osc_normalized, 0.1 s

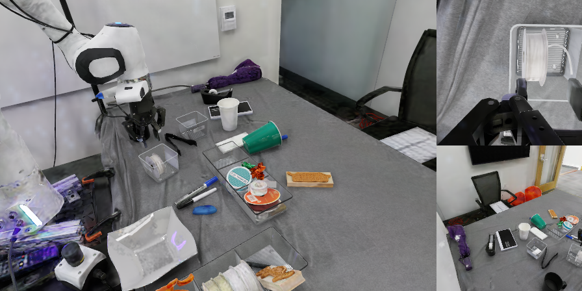R 355 48 145, 0 0 -100, 95 32 -1, 40. Camera 282 -726 612, 30 77 -57, 91 -41 -9

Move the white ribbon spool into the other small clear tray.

[0.000, 0.000, 0.000, 0.000, 0.000, 0.000, 0.05]
